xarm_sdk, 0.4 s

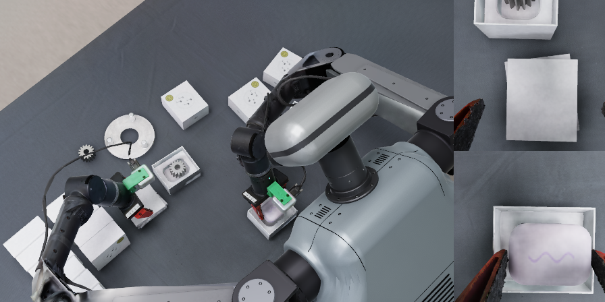R 197 2 69, -42 1 -91, 2 100 1, 62. L 433 236 74, -4 -43 -90, -100 8 0, 91. Camera -81 399 1390, 32 -28 -90, -66 -75 0
right.set_servo_cartesian([196.6, 2.3, 69.3, 179.7, -24.9, 178.9])
right.set_gripper_position(572)
left.set_servo_cartesian([433.5, 236.2, 74.3, 179.7, -25.3, -94.7])
left.set_gripper_position(848)

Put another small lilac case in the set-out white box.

right.set_servo_cartesian([198.1, -0.1, 59.2, 179.6, -24.7, 178.9])
right.set_gripper_position(186)
left.set_servo_cartesian([433.3, 236.2, 74.4, 179.7, -25.3, -94.7])
left.set_gripper_position(850)
